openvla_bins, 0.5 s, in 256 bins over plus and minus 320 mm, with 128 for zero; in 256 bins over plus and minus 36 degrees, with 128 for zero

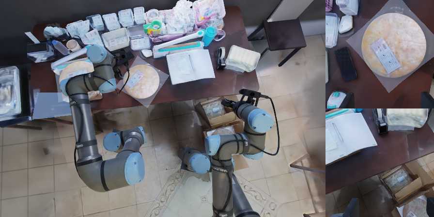R 376 -33 866, 12 -27 96, 97 24 -5, 88. L -253 -235 972, 8 -3 100, 29 96 1, 88. Camera 1258, 0 -20 -98

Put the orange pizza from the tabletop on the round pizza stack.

128 128 128 128 128 128 255 139 124 144 115 117 224 255
